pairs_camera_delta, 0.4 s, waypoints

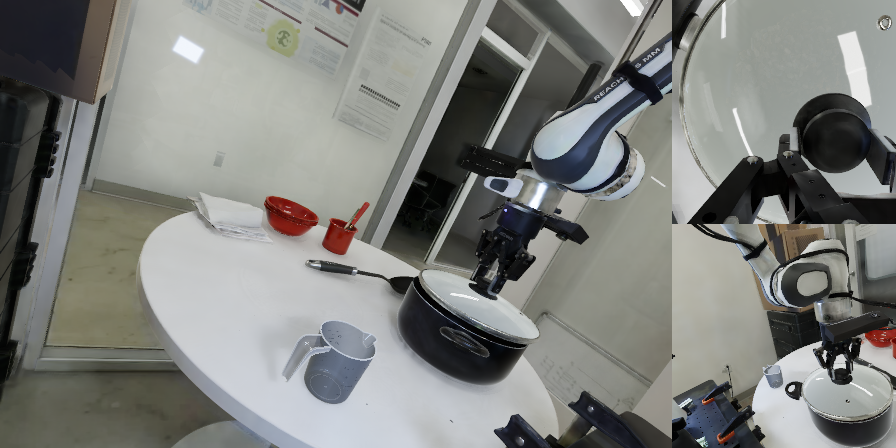R 293 117 732, -38 90 24, 18 32 -93, 47. Camera 338, 38 -89 -24

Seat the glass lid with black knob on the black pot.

position x=-3 y=-13 z=+5 rotation rx=+1.0 ry=-1.3 rz=+0.3 grip=-40
